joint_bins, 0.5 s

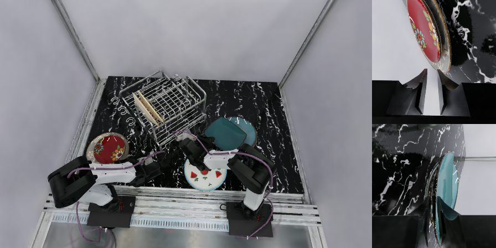R joints 52 104 45 7 56 -28, 320 -134 75, 87 -24 -43, 33 -37 87, 8. L joints -56 79 25 -46 -58 -7, 173 306 68, 64 55 -53, -45 -29 -85, 16. Camera -144 -25 994, 51 2 -86, 5 -100 1

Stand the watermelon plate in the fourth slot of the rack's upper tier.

129 79 143 74 110 139 0 73 136 162 90 152 108 49
